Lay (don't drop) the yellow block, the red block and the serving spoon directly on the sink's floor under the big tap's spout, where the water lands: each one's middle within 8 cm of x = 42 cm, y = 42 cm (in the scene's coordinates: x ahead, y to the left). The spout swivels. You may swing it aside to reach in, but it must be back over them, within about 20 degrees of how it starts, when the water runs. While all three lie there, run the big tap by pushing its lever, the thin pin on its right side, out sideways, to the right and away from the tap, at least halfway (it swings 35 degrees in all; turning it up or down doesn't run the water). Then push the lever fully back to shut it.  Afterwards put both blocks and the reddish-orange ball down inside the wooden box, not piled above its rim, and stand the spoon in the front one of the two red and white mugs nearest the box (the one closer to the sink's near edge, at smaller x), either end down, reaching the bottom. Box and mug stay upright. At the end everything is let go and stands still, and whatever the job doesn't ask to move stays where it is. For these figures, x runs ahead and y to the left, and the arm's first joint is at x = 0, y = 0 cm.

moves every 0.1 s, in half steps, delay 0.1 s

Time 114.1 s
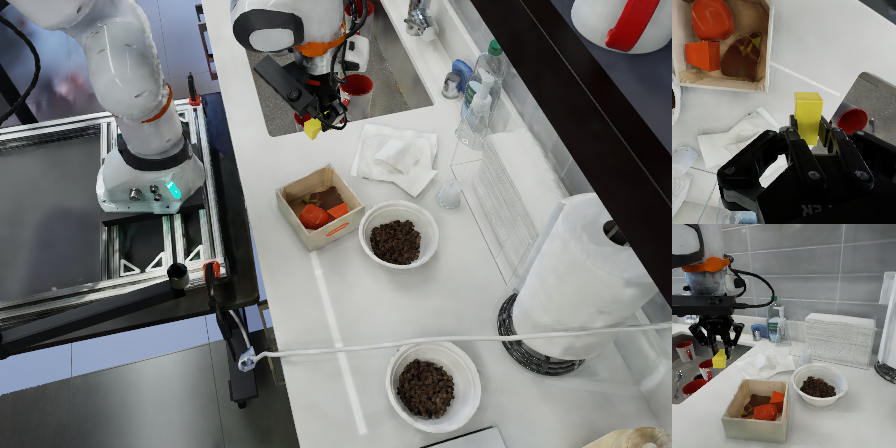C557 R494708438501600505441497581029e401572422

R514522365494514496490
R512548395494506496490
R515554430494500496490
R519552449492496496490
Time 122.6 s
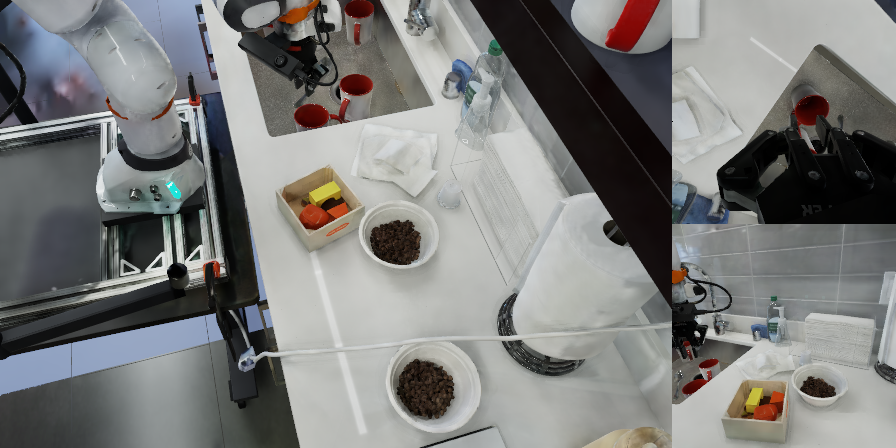C557 R483715481506599509424498564025e411571429

R486582680508480493500
R488590679508480491500
R489596676507478489500
R490602674506478487500
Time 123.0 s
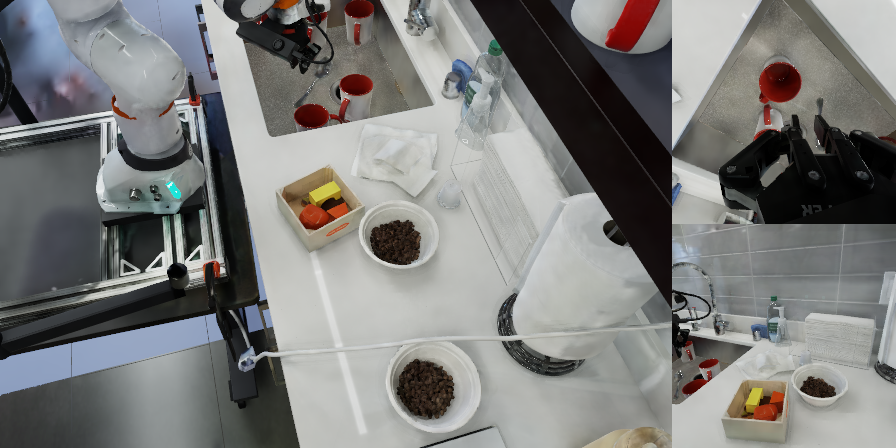C557 R479723506509598515418499557025e424573445

R491608671506478487500
R496620659505482490500
R500632647502486493500
R511648623497492499500
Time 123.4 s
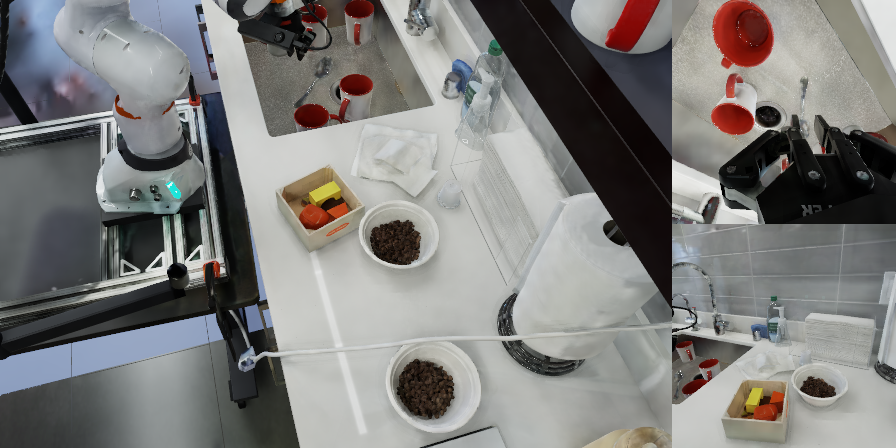C557 R476735528512597520412501547025e434582465

R519660603496496499500
R527664582492500503500
R531666568492500503500
R528654552491502503500
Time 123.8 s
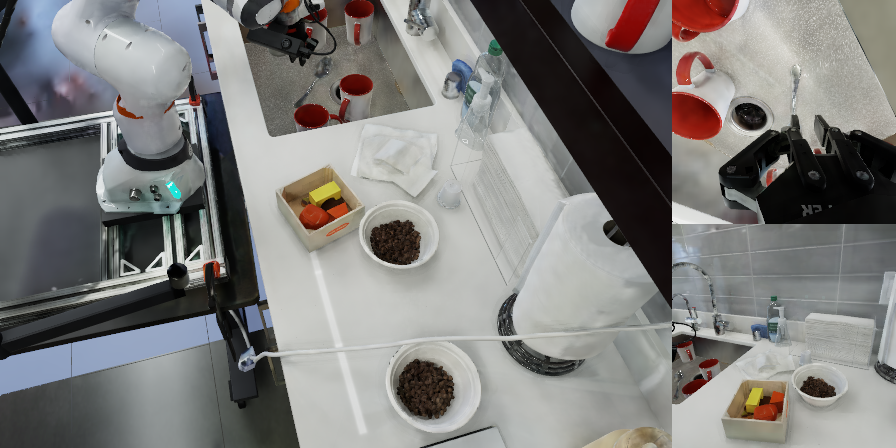C557 R477753540508598517411500545025e442595481

R523640539491500503500
R518612528492500503500
R511586520494500502500
R507558515
